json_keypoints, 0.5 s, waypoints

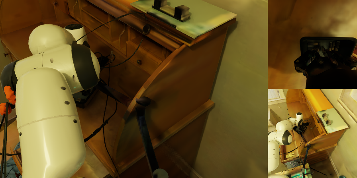R 653 -351 196, 0 0 -100, -52 85 0, 23. Camera -191 6 1026, 58 -45 -68, -61 -79 -1
{"arm": {"points": [653.3, -351.1, 316.4, 664.4, -369.3, 196.4, 641.9, -332.7, 196.5]}}

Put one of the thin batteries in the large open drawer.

{"arm": {"points": [655.0, -349.9, 320.5, 659.5, -358.4, 200.4, 648.7, -341.0, 200.5]}}
